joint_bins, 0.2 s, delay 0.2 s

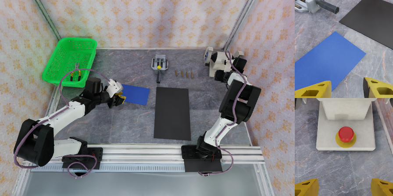R joints -26 102 64 -12 -9 -11, 421 -486 99, 63 -15 -76, -22 -98 0, 50. L joints -18 71 34 -2 32 23, 277 101 140, 41 -73 -54, -87 -50 1, 30. Camera -187 -30 928, 49 0 -87, -2 -100 -1

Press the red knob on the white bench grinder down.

128 128 128 128 128 128 138 128 128 128 128 128 128 83
